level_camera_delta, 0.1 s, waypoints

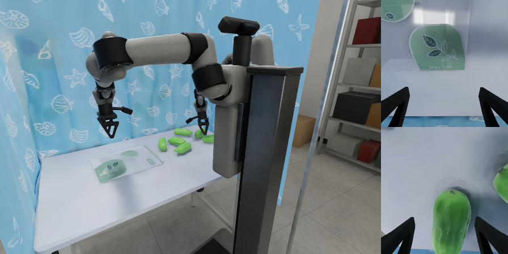R 90 466 1167, 15 93 -34, 1 35 94, 67. L -361 329 823, 1 100 0, 55 -1 -84, 78. Camera 530, 0 34 94, 100 0 0

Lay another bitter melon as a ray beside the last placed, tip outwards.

R468466467506468514512 L500500500500500500501
